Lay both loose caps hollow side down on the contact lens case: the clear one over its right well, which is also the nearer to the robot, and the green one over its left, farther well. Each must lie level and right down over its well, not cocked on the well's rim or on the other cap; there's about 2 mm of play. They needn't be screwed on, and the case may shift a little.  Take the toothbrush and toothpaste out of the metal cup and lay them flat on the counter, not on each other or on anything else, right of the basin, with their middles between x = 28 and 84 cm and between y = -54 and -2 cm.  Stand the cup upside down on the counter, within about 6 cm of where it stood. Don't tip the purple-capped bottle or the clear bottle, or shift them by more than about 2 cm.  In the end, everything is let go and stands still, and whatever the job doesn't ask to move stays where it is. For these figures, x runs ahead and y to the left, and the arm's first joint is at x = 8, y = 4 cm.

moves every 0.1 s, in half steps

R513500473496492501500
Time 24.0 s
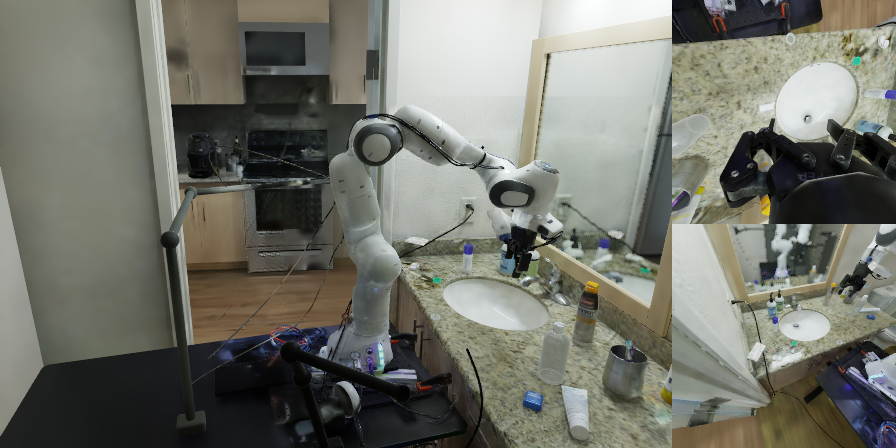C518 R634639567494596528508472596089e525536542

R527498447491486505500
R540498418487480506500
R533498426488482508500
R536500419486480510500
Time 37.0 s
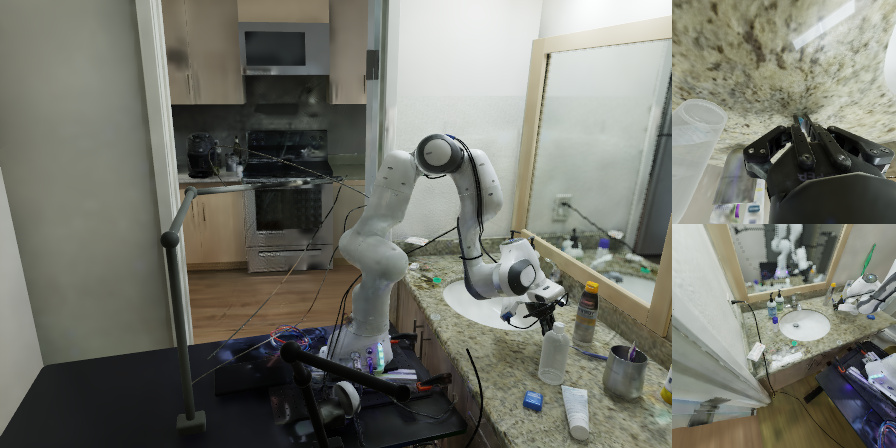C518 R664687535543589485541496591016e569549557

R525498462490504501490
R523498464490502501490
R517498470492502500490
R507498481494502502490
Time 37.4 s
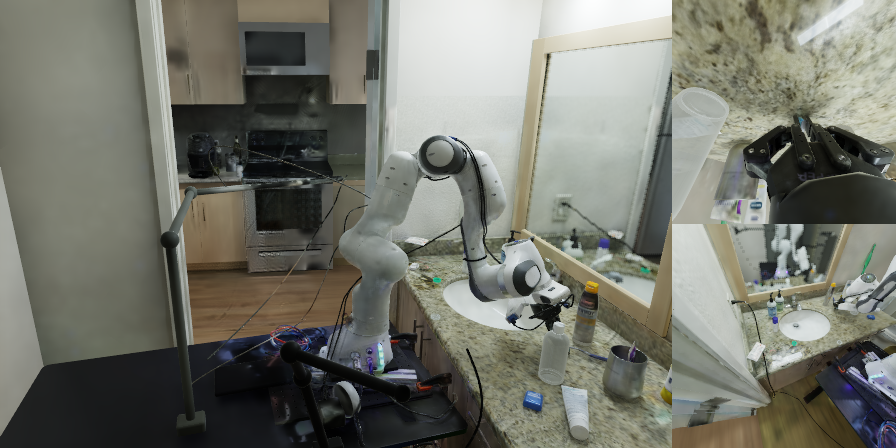C518 R667687531543588481542499591016e571550558

R500498494
R496498501
R495498504
R495498504
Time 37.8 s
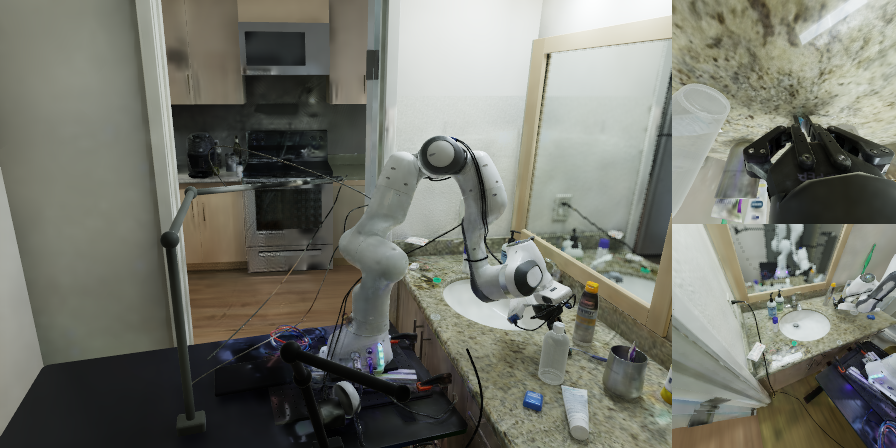C518 R668687530543588480543500590016e572551559

R495496504
R495496504
R495496504
R495496504
R495496504
R495496504
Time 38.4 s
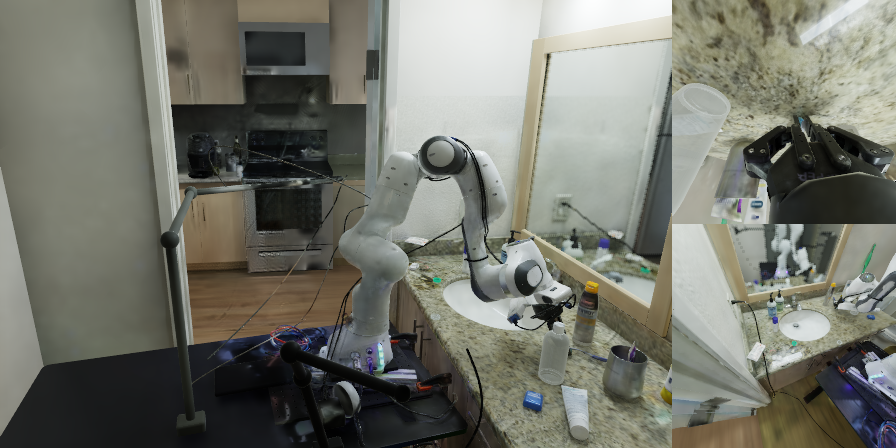C518 R668687530542588480543500590016e571551559

R495496504500500500527
R495496504502500499527
R495496504502500499526
R497496503502500499517
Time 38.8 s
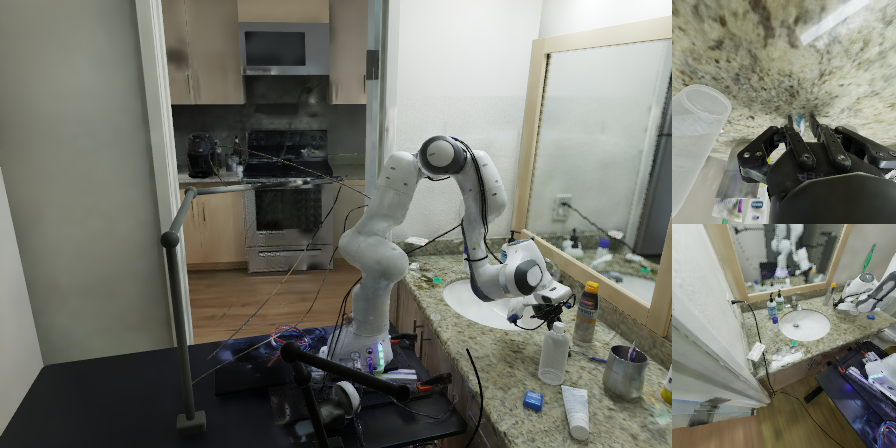C518 R667687530542588479543501590039e571551559

R499496504502500499507
R501494504
R501494504
hold
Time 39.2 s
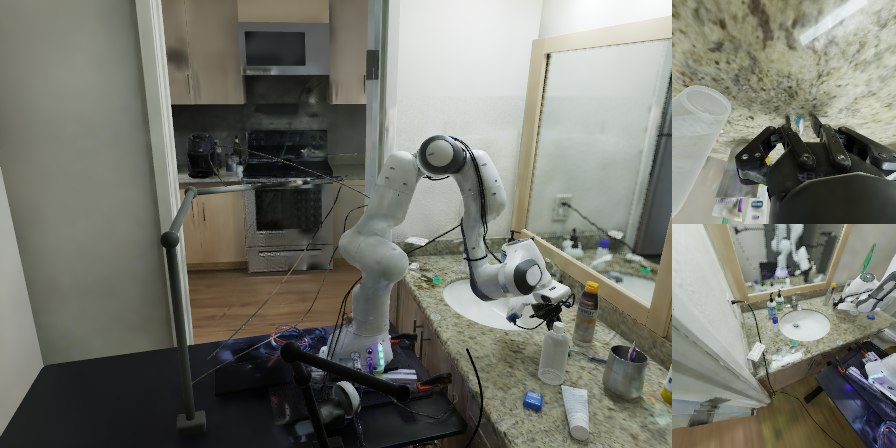C518 R667687531542588480543500590042e571550558

hold
hold
hold
hold
R501466498
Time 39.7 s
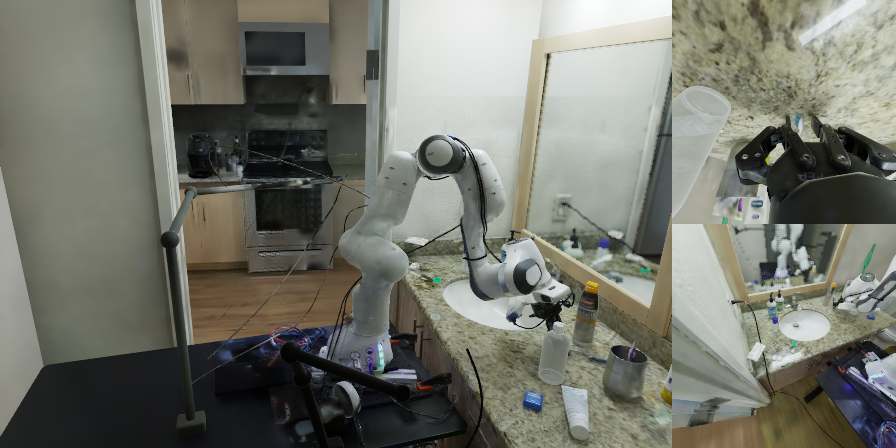C518 R667687531542589480543500590042e569549557

R501432498
R490396501499502498500
R476370503499504498500
R444364509501508498500
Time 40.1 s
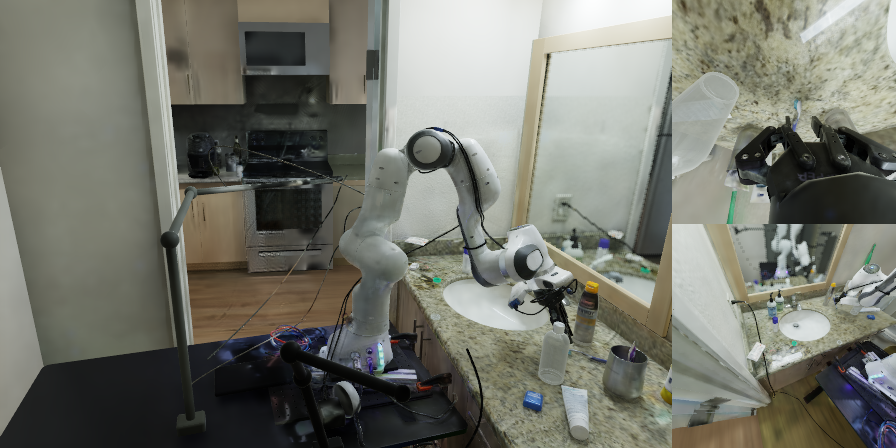C518 R667674531542588477546501589042e559544551

R419368516502512499500
R418376510504516499500
R430384501506520498500
R465396472506520498540
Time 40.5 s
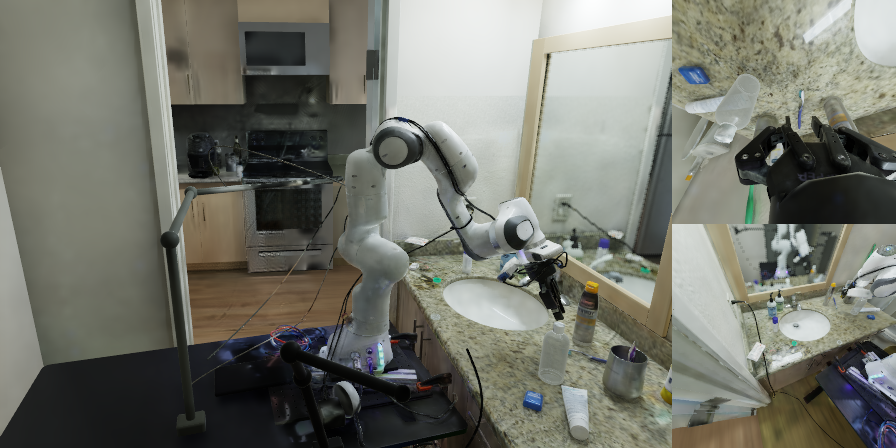C518 R658656530539588473553502585043e537537538

R497406451503520497540
R524426437504518499540
R543442430502516499535
R554452427502514499525
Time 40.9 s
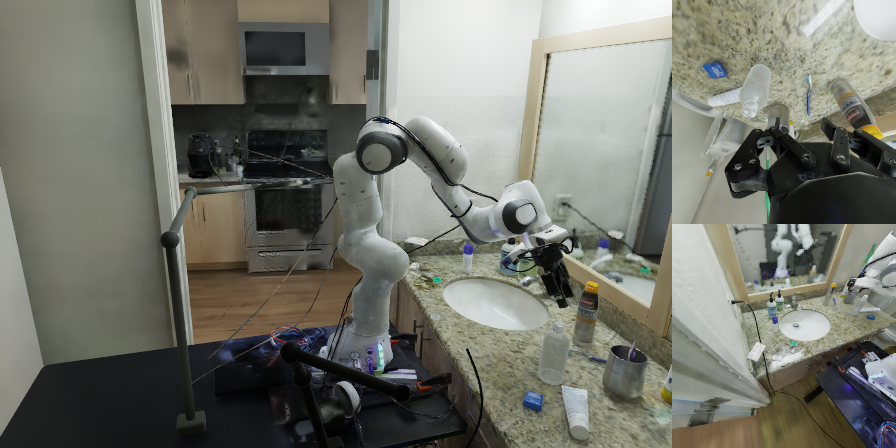C518 R658643521538588471561500580078e528538532

R547470445500508500516
R551472444499508502506
R556470441499508502500
R566464430499512502500
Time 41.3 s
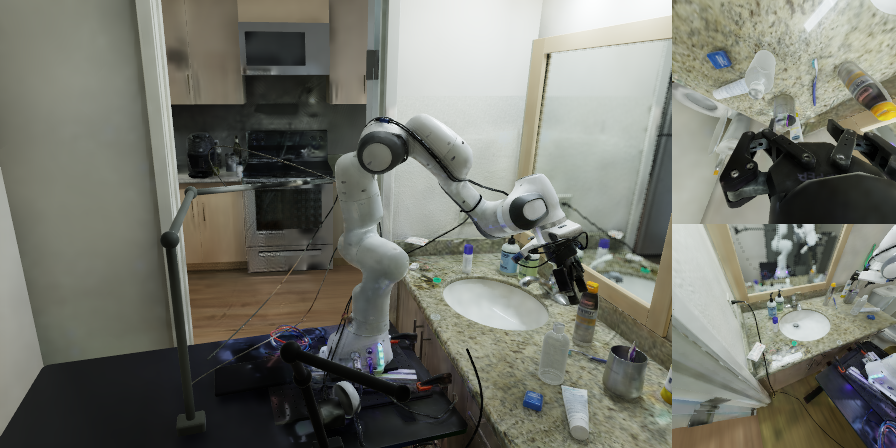C518 R663638513537588470564499576089e530538532

R557472445498508501500
R561472442496508501500
R563470441496510501500
R567466434496510501500
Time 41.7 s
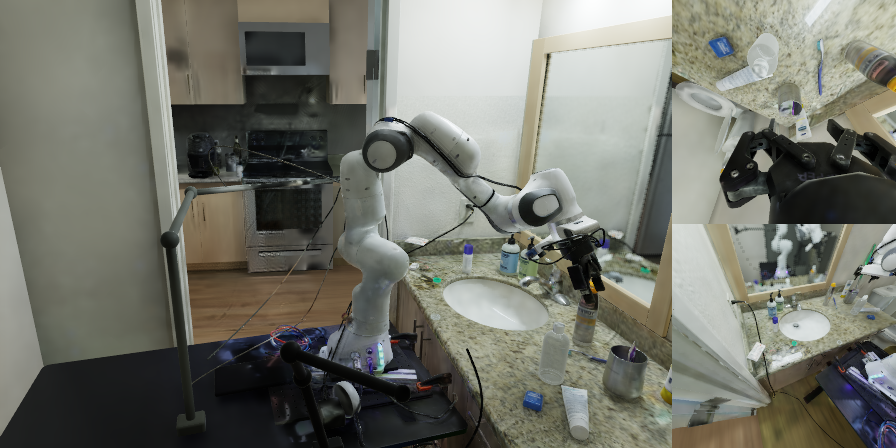C518 R668633505535588468568499573089e534538535

R569486429496514499500
R568510429494516500500
R558520447494512500500
R551536461493510498500
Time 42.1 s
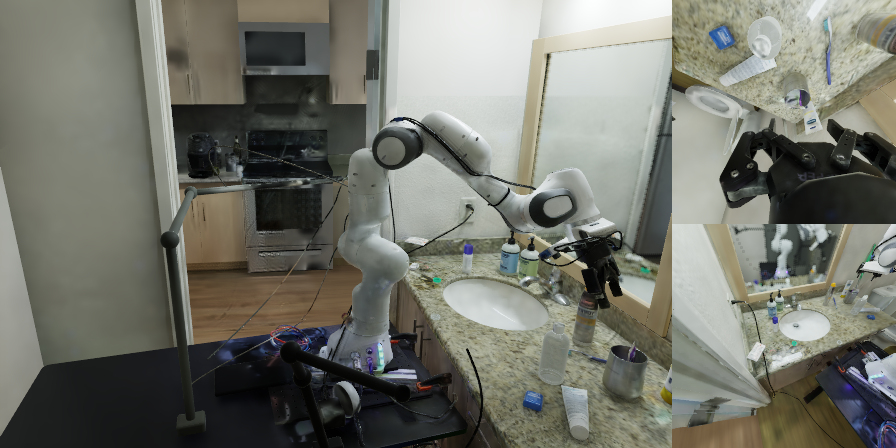C518 R672633496532589466574500567089e541538539

R546540473493508496500
R542540478495506495500
R538536479494506493500
R536530482496506493500
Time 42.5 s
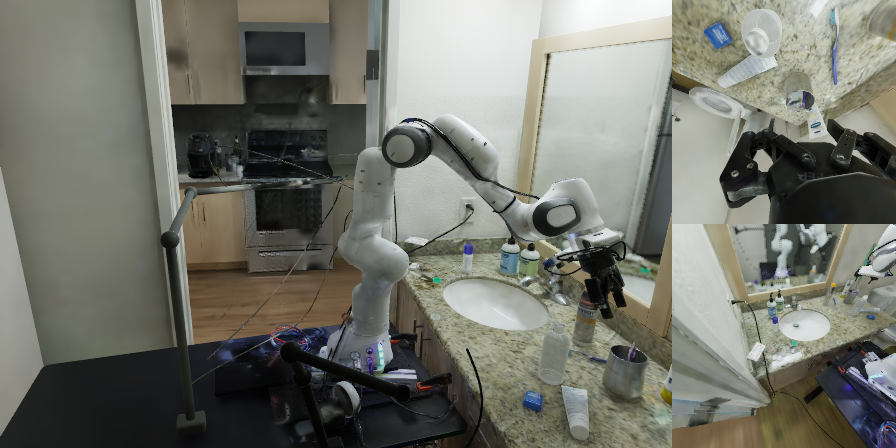C518 R673639494530588463576502566089e547539542

R535524484496506493500
R534522487498506492500
R534520487498506492500
R532518487498504492500
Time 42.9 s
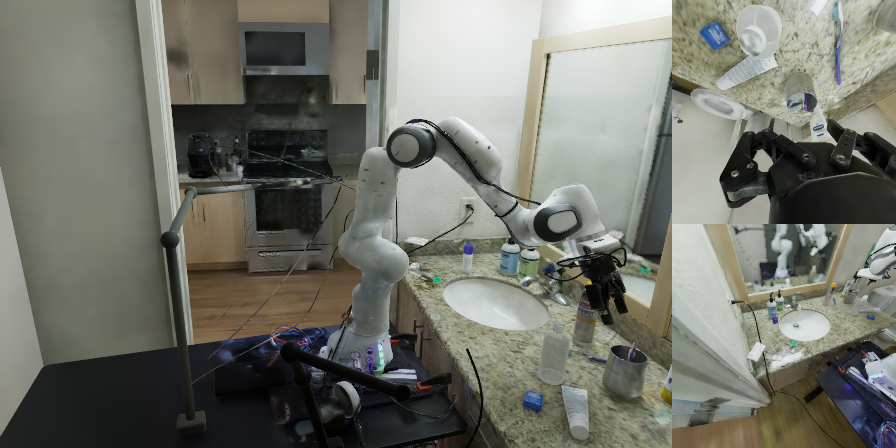C518 R674642493529588463577502564089e551540544

R532518487498504492500
R530512490498504492500
R531508491498502492500
R529504494498502492500
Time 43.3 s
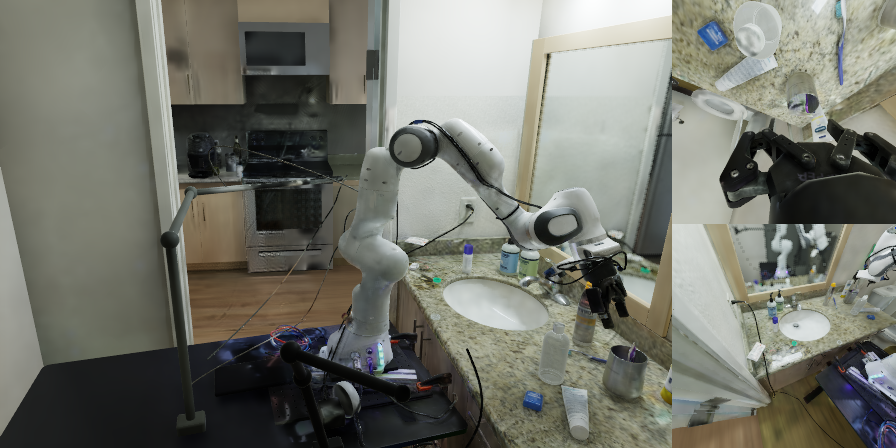C518 R674644492529588462577502563089e552540545

R529500494498502492500
R529500494498502492500
R529500494498502492500
R525500493498502494500
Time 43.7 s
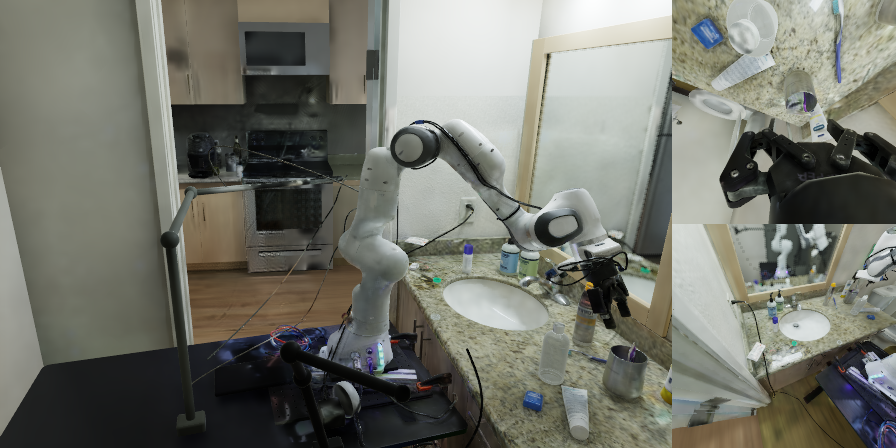C518 R675644493530588462578500563089e553541546

R519500493
R511500495
R506498498
hold
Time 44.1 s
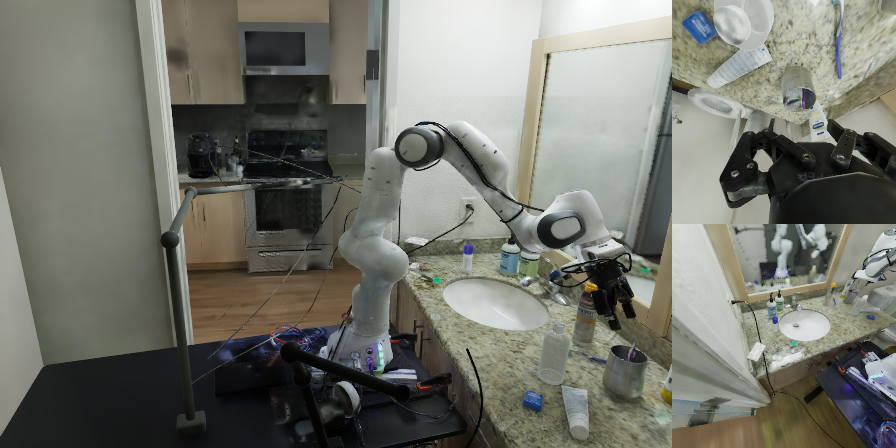C518 R678645491531587461578500562089e556542547

hold
R497498503
R495500504
R495500504
R495500504
R495500504
R495500504
R495500504
R504526493
R516552483
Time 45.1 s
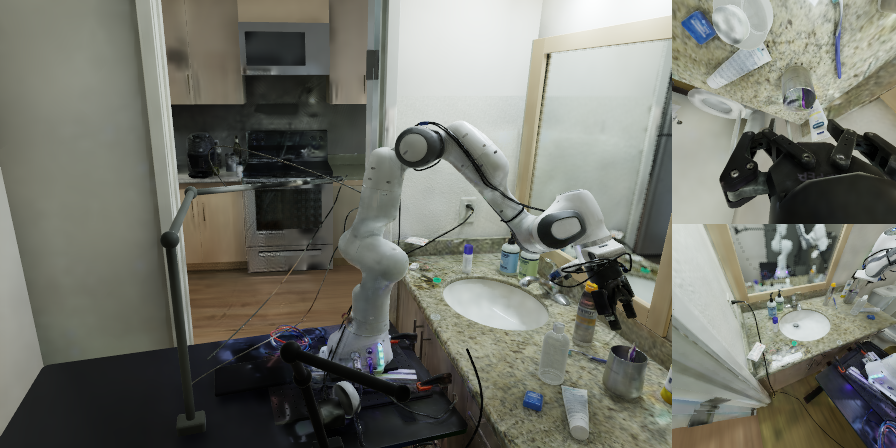C518 R678645491531587462579499562089e557542548

R525572470
R533588462
R532578464494498502500
R531562469492498502500
